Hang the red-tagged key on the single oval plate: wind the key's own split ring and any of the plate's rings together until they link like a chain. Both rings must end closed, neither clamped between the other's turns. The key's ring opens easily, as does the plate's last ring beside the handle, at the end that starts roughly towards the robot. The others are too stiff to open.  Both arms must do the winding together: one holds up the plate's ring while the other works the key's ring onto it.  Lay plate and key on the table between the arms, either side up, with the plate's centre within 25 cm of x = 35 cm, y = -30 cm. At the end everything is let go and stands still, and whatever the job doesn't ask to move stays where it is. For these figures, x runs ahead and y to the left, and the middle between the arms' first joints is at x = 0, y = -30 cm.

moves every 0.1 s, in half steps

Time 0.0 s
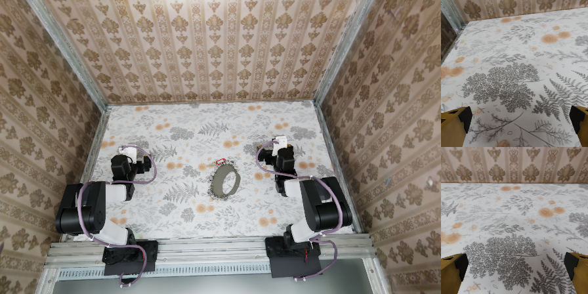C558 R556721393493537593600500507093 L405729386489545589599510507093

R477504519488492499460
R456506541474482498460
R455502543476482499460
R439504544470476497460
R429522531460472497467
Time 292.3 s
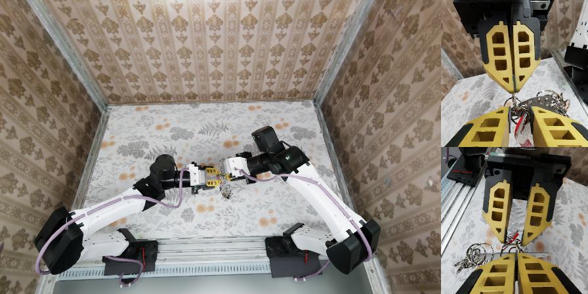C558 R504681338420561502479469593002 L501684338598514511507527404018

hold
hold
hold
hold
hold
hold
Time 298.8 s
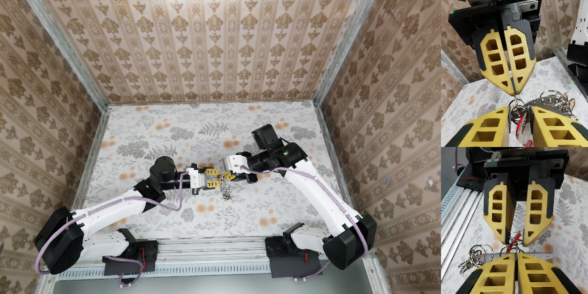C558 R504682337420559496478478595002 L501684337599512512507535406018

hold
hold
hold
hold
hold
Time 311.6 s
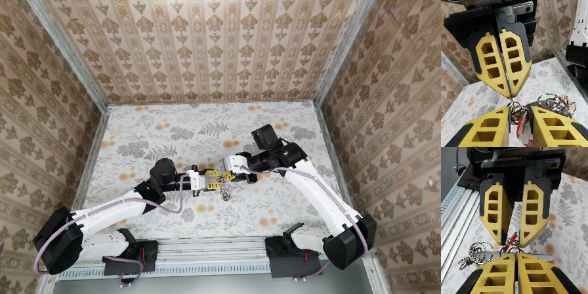C558 R504682337420560495478479595001 L502684336599512512507535407018

R498496502 L501504504
R498496502 L501502504
R498494502 L499502506
R498494502 L499502506
R498494502 L498502508
R498494502 L498502508
R498494502 L499500506
R496494501 L499500506
R496494499 L499500506
R496494501 L499500506
R496494501 L499500506
R498494502 L499500506
R496494501 L499500506
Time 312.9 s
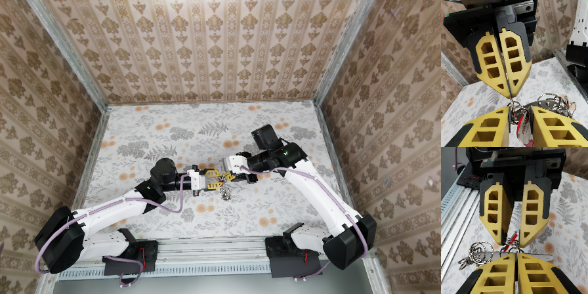C558 R504682337420560496478479595001 L502685336599512511506535407018

R496494499 L499500506
R498494500 L499500506
R498494500 L499500504
R498496498
R498496498
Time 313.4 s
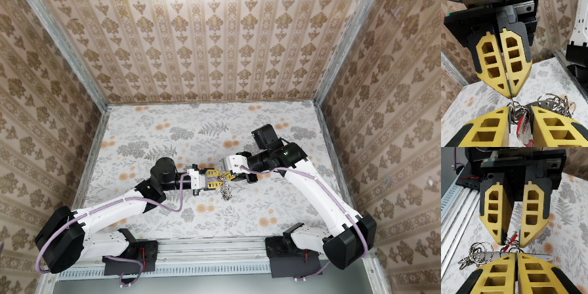C558 R504682338420560496479478595001 L502684337599512511506535407018

R497496497
R497496497
R497496497
R498496498
R498496498
R498496498
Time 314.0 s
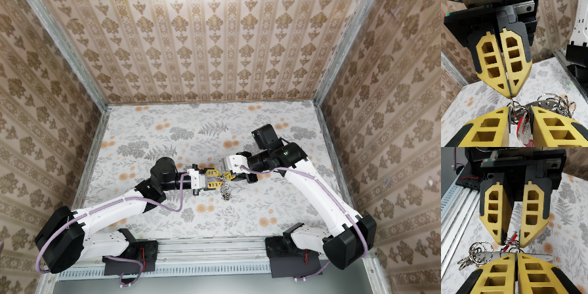C558 R504682338420560496479478595001 L502684337599512511506535406018

R498496498
R498496498
R498496498
R498496498
R498498498
R498498498
R498498498
R498498498
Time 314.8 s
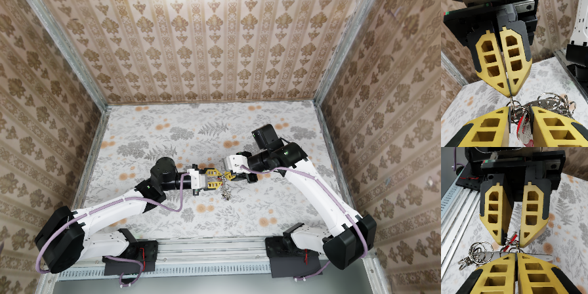C558 R504682338420560496479478595001 L502684337599512511506535406018

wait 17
L500500502
L499500504
L499500504
L499498506
L499498506
L498498508
L498498508
L498498510
L498498508
L498498508
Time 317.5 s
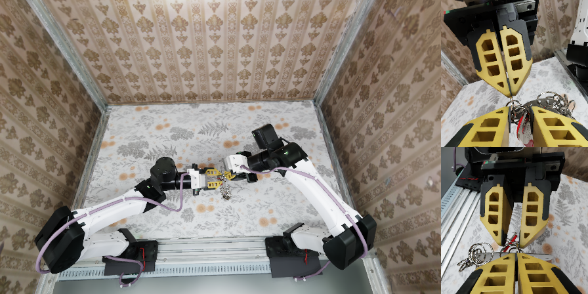C558 R504682338420559496479477595001 L502684337599512511507535406018

L498498508
L498498508
L499498506
R501502496 L501500504
R501502496
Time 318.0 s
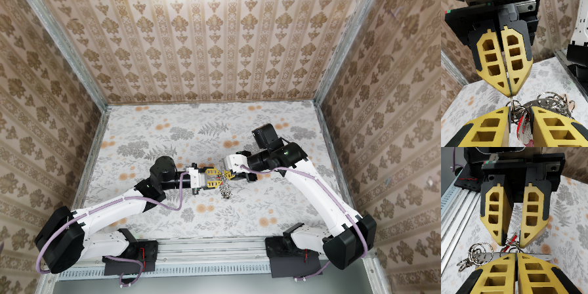C558 R504681338419559497479476595001 L502684337599512511506535406018

R503502497
R503502497
R503502497
R501502496
R501502496
R501502496
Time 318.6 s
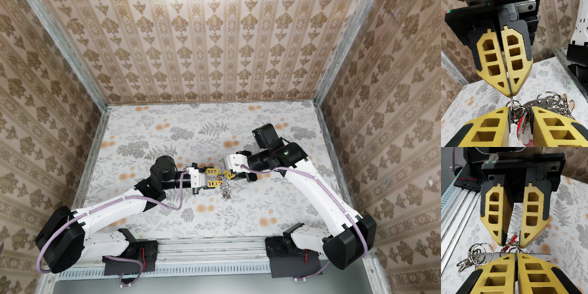C558 R504681338419559497479476595001 L502684337599512511506535406018

R503502497
R501502496
R501502496
hold
hold
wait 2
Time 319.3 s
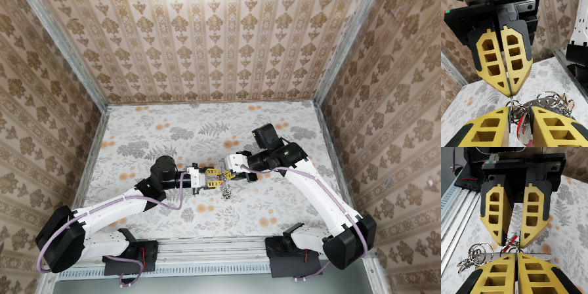C558 R504681338419559497479477595002 L502684337599512511506534406018

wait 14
L498500502
hold
L497498503
L495498503
L495498503
L498498502
L495498503
L495498505
L495498505
L495498505
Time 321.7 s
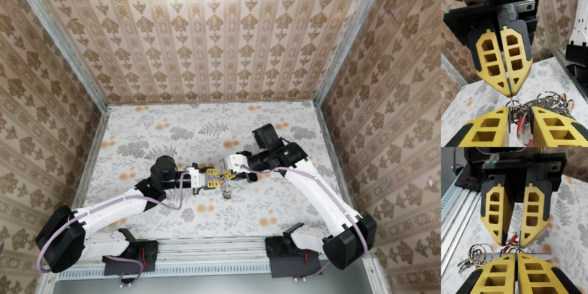C558 R504682338419559496479477595002 L502684337599512510505534406018

L494498507
L494498507
L497498505
L497498505
L497498505
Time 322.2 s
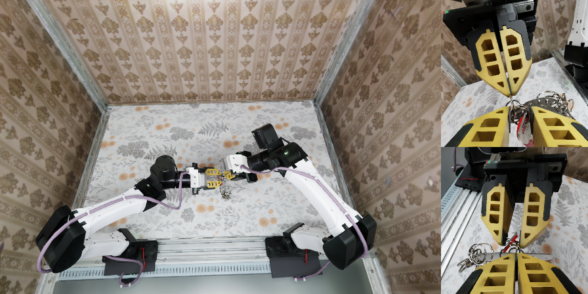C558 R504681338419559496479477595002 L502684337599512509504534406018

L497498505
L499498506
L499498506
L499498504
L499498504
L499498504
L499498504
hold
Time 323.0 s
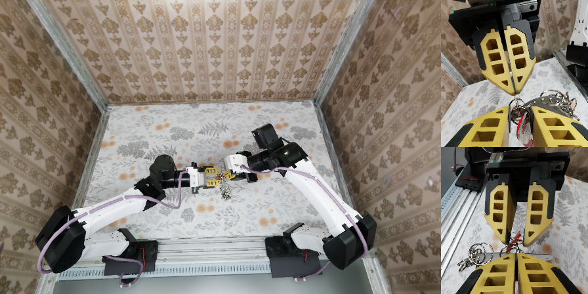C558 R504681338420559496479477595002 L501684338599512510505535406018

hold
hold
hold
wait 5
L501500494
L502498492
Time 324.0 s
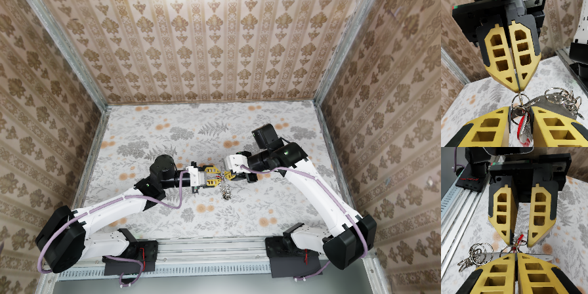C558 R504681338420559496479478595002 L501684339598512512507535406018

L501498494
L501498494
L501496494
L501498494
L501498494
L501498496
L501496494
L501496494
L502496492
L502496492
L502494490
L503494488
L503494488
L503492486
L503492486
L504490484
L503490486
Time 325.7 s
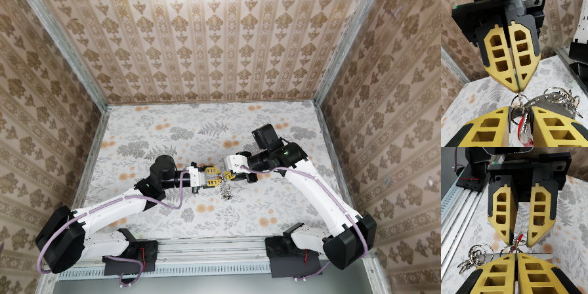C558 R504682338420559496479478595002 L501684339598513512507534406018

L501492486
L503492486
L503492486
L503492488
L502494490
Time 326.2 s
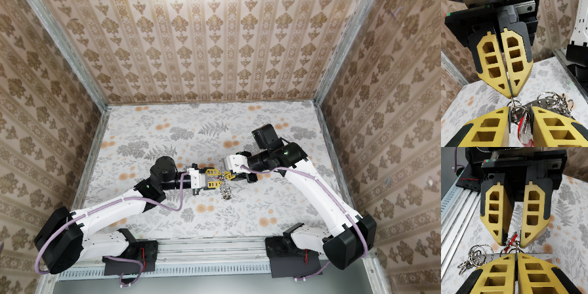C558 R504682338420559496479478595002 L502684337599513511506535406018

L496496501
L496498501
L498498502
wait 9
L500500498
L501500496
hold
hold
L498500498
hold
hold
hold
hold
hold
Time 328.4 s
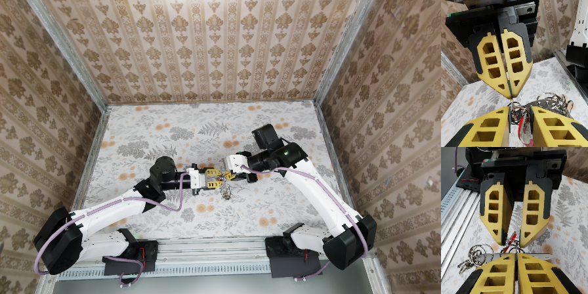C558 R504681338419559496479478595002 L502683336599512511506535406018

L500502498
L500504498
L500504498
L501506496
L503506497
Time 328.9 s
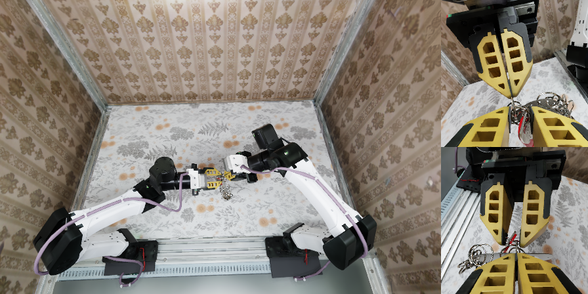C558 R504681337419559495478478595002 L501683336599512512507535407018

L503504497
L503504497
L503504497
L503504497
L503504497
L503504497
L503504497
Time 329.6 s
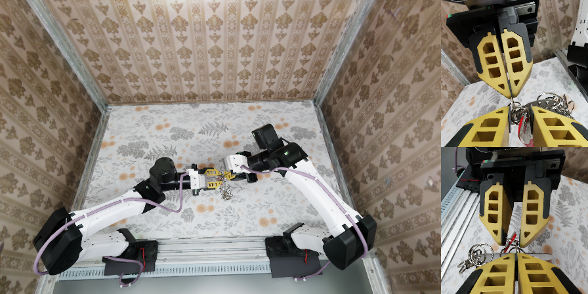C558 R504681338419559496478477595002 L502683336599512512507535407018

L501504496
L501504496
L501504496
L501504496
L501504496
L501504496
L501504496
L500504498
L500504498
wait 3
L500502498498496500500
L500502498497492497500
L500502498497488495500
R498498502 L500500502497486495500
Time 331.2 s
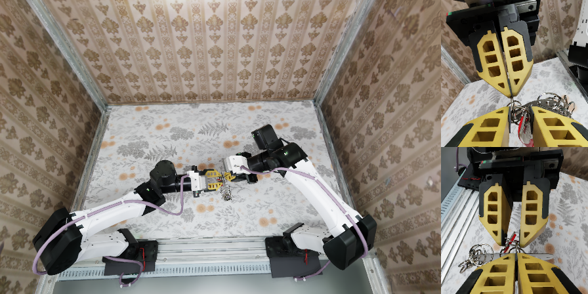C558 R504682337420560495478479595002 L502684336598511515510534407018

R497496503 L500496502497484493500
R497496505 L499496504495484493500
R499496504 L499496504495484493500
R497496503 L500496502495484493500
R497496503 L500496502495482495500
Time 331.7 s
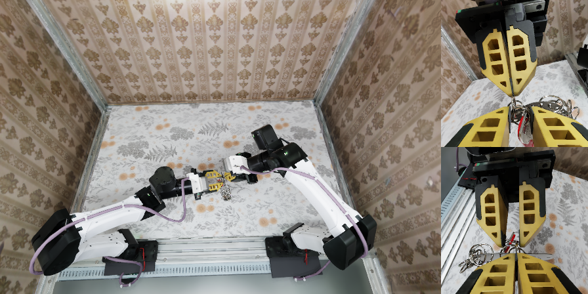C558 R504682337420560495478479595002 L502684336597508523519532407018

R497496503 L500496502495482495500
R497496503 L500496502497488495500
R497496503 L500496502498494498500
R499496504 L500496502
R499496504
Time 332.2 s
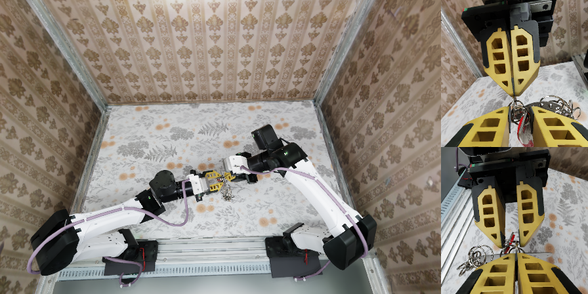C558 R504682337420560495478479595002 L502684336595507529526531408018

R499496504
R499498504
hold
hold
hold
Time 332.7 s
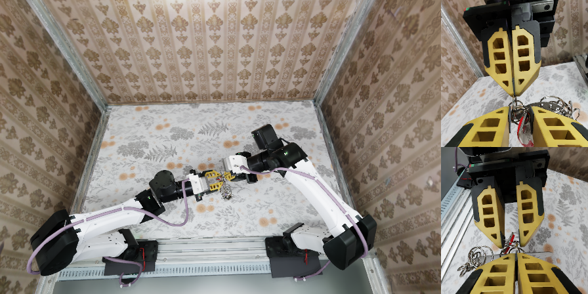C558 R504682337420559495478478595002 L502684336595506530527530409018

hold
hold
hold
hold
hold
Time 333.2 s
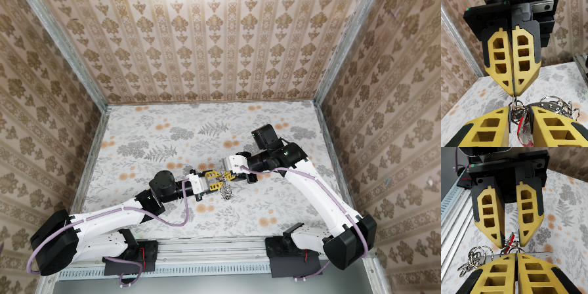C558 R504682337420559495478478595002 L502684336595506530527530409018

hold
hold
hold
hold
hold
hold
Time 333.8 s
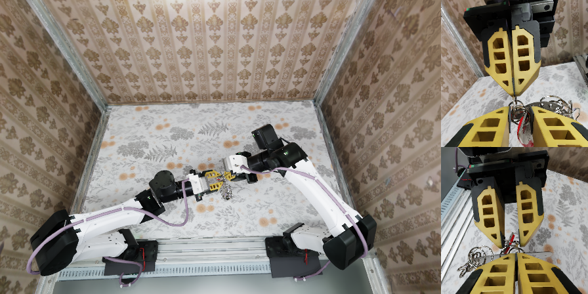C558 R504681337419559495478478595001 L502684337595506530527530409018

hold
hold
hold
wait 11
R500500500497500497499
R500500500493500496499
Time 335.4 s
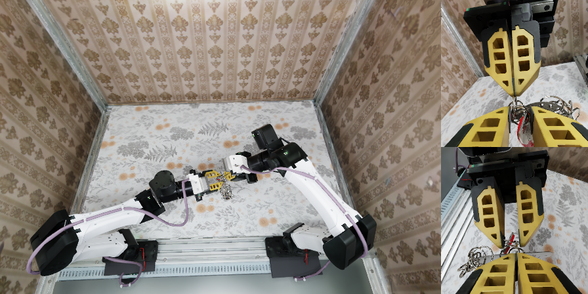C558 R504682337420559495478479595001 L502684337595507530527530409018

R500500500489500495499
R500496500487498495499 L503496497
R500492498487498495499 L503492497
R503490497485498495499 L503492497
R503490497485500495499 L503492495
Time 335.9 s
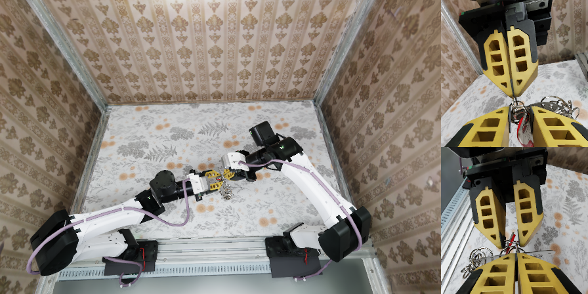C558 R503683338421560489477487596001 L501685337595508532528530409018

R503490495484500496499 L504492493
R503490495485500495499 L504492493
R503490495485500495499 L503490495
R503490495483498494499 L504492493
R503492495482498496499 L504492493
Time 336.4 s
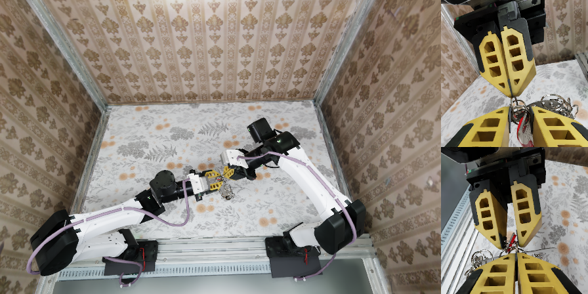C558 R503683338423561484476495597001 L501685337594508532528530409018

R503492495486498497499 L503492495
R503492495492500498499 L504492493501504496500
R504492493 L504490493503504497500
R503492495 L504490493503504497500
R503492495 L504490493503504497500
R503492495 L504490493503504497500
R503492495 L504490493503504497500
R503490495 L504490493503504497500
R503490495 L504490493503504497500
R504492493 L504490493503504497517
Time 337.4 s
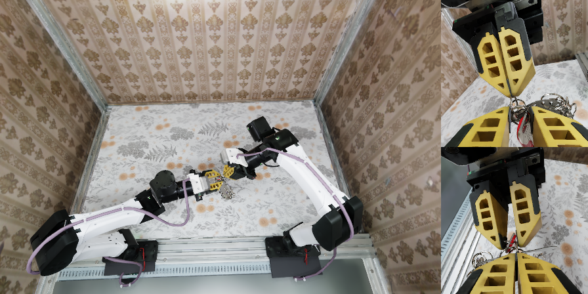C558 R503683338423561482476498597001 L501685337595508532528530409021

R503492495 L504490493503504497517
R504492493 L503490495503504497510
R503494488495500497499 L500490502
R503496488495500497499 L500490502
R502498490495500497499 L500492502
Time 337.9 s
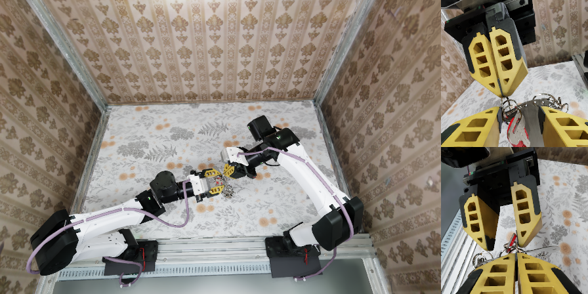C558 R503681339423561482476498597001 L502685336595507529526530408035

R502500492 L499494504
R501502494 L499496506
R501504494 L497498505
R501504496 L496498507
R501504496 L498498508
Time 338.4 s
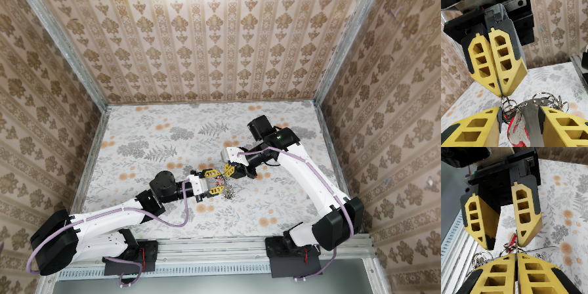C558 R504681338423561482476498597001 L502684335596507528525530408035

R501504496 L498498508
R501504496 L499498506
R501504496 L499498506
R501504496 L499498506
R501504496 L499498506
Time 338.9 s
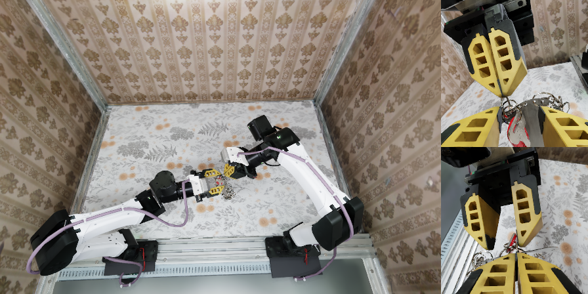C558 R504681338423561482476499597001 L502684335596507528525530408035

R501504496 L499498506
R500504498 L499498506
R502504498 L499498506
L499498506
L499498506
